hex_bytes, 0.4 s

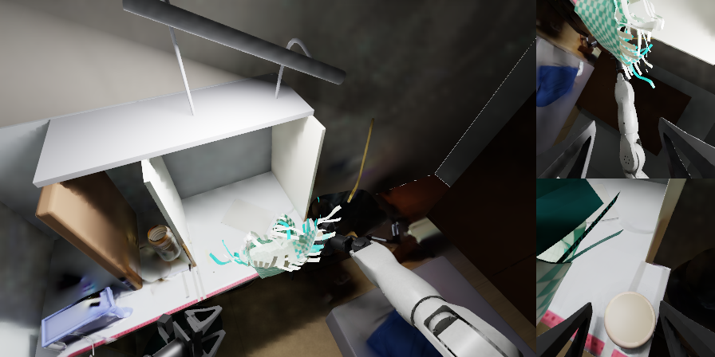R 206 924 505, -63 53 57, 66 -1 75, 72. L -119 652 127, 68 36 64, -4 -85 52, 69. Base. Camera 958, 0 74 67, 100 0 0

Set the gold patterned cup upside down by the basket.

8208075067FD7FD7FA33180080080080080080038180080080A
